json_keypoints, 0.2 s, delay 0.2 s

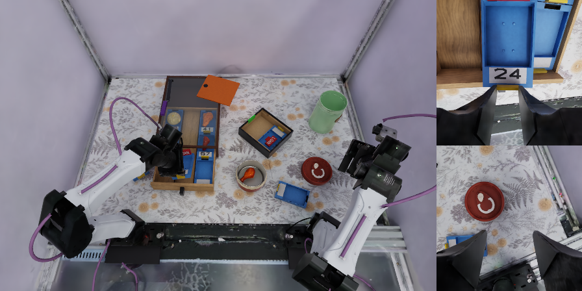R 175 -409 216, 63 -29 -72, -42 -91 0, 64. L 197 159 121, 33 -17 -93, 6 -98 20, 30. Camera -174 -3 966, 49 3 -87, 1 -100 -2
{"right": {"points": [99.3, -374.2, 301.8, 193.0, -371.3, 216.0, 157.9, -447.2, 215.9]}, "left": {"points": [156.6, 180.1, 232.4, 198.2, 135.1, 126.2, 195.4, 183.5, 116.2]}}

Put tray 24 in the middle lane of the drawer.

{"right": {"points": [99.3, -374.2, 301.8, 193.2, -371.1, 216.1, 157.9, -447.6, 216.0]}, "left": {"points": [162.8, 174.6, 219.8, 197.0, 136.9, 108.9, 194.5, 180.7, 102.1]}}
